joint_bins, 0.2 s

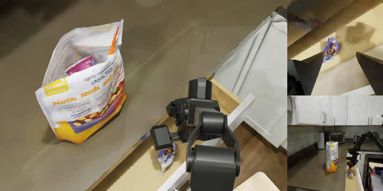R joints -40 137 77 -22 -10 -20, 335 -248 -70, 21 5 -98, -34 -94 -11, 70. Camera 60 66 988, 37 -26 -89, -57 -82 0

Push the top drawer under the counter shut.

128 128 128 128 128 128 208
